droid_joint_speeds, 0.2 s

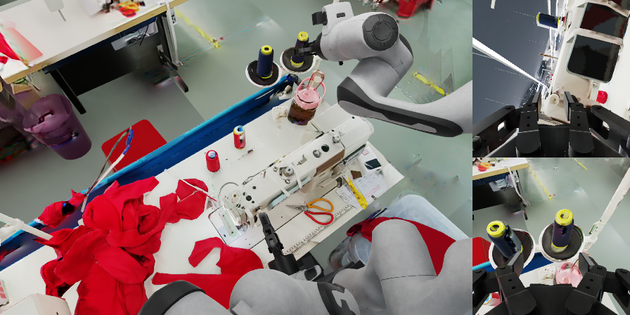R joints 57 -32 -73 -125 -62 150 -4, 599 -495 411, 65 -24 -72, -35 -94 0, 70. L joints -22 22 -54 -158 125 76 -133, 305 -121 206, 96 -25 9, 2 -27 -96, 30. Camera 143 91 1037, 40 -28 -88, -57 -82 0

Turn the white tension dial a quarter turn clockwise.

[0.00, 0.00, 0.00, 0.00, 0.00, 0.00, 0.00, 0.18, 0.03, 0.00, 0.02, 0.01, 0.05, 0.03, 0.00, 0.65]
